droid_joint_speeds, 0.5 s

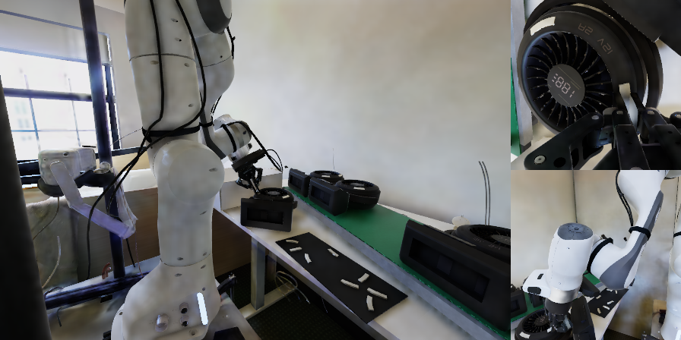R joints 3 -6 44 -149 -44 154 5, 362 323 115, 44 -8 -89, -88 14 -45, 11. Camera -75 -438 381, 48 85 -20, 87 -49 1

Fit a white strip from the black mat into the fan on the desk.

[-0.03, 0.05, 0.00, 0.00, -0.11, 0.02, 0.08, 1.00]
